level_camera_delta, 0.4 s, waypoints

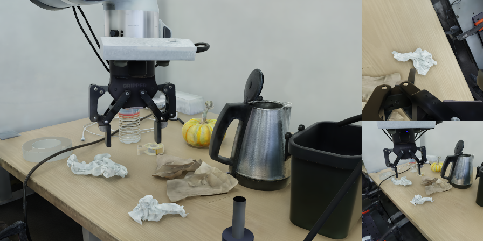R -81 221 600, -1 100 -10, -95 -4 -32, 81. Camera 384, 0 29 96, 100 0 0

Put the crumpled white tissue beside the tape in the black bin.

R526541527512452501495
